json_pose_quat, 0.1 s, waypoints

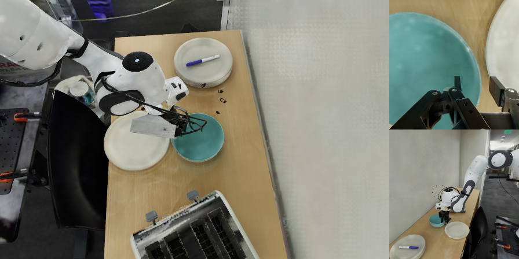R 658 13 55, 19 -7 -98, -92 32 -21, 44. Camera 701 -424 926, 3 45 -89, 100 -6 0
{"arm": {"position": [0.658, 0.013, 0.055], "rotation": [0.059, -0.576, 0.811, -0.085], "gripper": 0.044}}

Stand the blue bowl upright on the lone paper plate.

{"arm": {"position": [0.659, 0.013, 0.055], "rotation": [0.060, -0.574, 0.812, -0.084]}}
